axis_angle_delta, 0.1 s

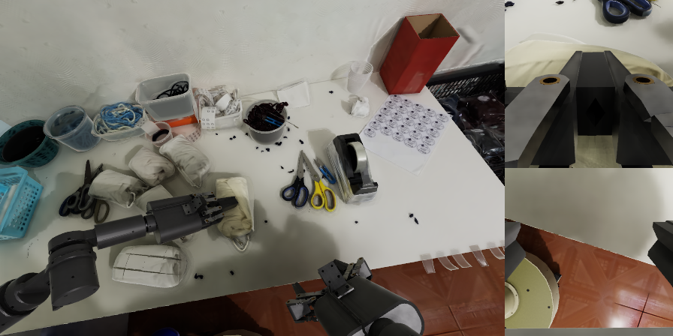R 448 -227 154, 32 20 -93, 52 -85 0, 76. L 615 -20 80, 47 -68 -57, -83 -56 -1, 0. Camera 415 -149 651, 47 12 -87, 9 -99 -9

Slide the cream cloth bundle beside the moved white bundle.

right position: 0.0 0.0 0.0; gripper: 7.7
left position: -1.3 0.4 -0.1; rotation: 0.18 0.35 -0.92 1.2
